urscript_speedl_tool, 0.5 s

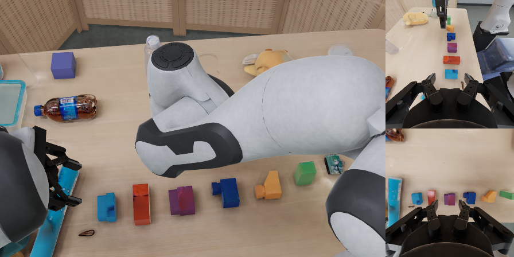R -35 908 514, -1 100 1, 99 1 11, 56. L -252 939 459, 66 75 7, 13 -2 -99, 77. Camera 1078, 0 84 54, 100 0 0

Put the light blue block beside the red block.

speedl(in_tool([0.000, -0.001, 0.001, 0.00, 0.00, 0.00]), a=5) # right
rq_move(86) # right
speedl(in_tool([0.000, 0.001, 0.000, 0.00, 0.00, 0.00]), a=5) # left
rq_move(23) # left
